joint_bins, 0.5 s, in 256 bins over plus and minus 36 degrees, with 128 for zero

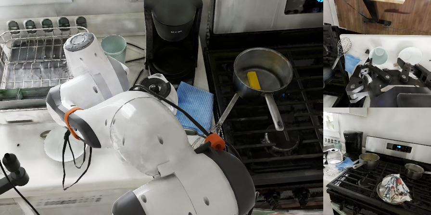R joints 20 -7 10 -129 -7 119 24, 433 221 177, 0 -12 -99, -17 98 -12, 88. Camera -202 42 1183, 58 4 -82, 7 -100 0

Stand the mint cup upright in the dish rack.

133 128 123 128 128 128 128 255
